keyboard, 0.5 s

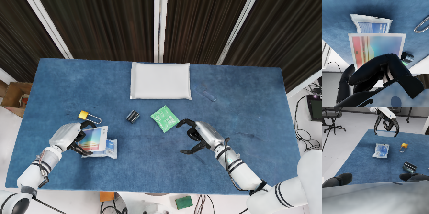R 93 733 183, -94 32 -12, -14 -4 99, 80, tips -22 80 134, -31 146 143, -33 83 89, -45 83 72, -61 80 64. L -236 786 189, 70 71 -3, 3 2 100, 89, tips 4 76 138, 15 151 145, 23 84 90, 37 81 75, 53 79 68. Camera 885, 3 92 38, 100 -3 0

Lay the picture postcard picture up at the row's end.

R> d22 f42 s7 i4 q3 l27 x19 thumb 1 5 -4 index -1 -6 0 L> a100 f43 s2 i1 j18 x45
